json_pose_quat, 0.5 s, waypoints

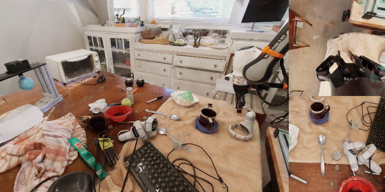R 260 -301 24, -21 -3 -98, -17 98 0, 35. Camera 381 537 512, 45 -73 -52, -85 -52 -1
{"arm": {"position": [0.260, -0.301, 0.024], "rotation": [0.107, 0.087, -0.990, 0.008], "gripper": 0.035}}

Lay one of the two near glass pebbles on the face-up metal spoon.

{"arm": {"position": [0.260, -0.300, 0.013], "rotation": [0.105, 0.086, -0.991, 0.009]}}
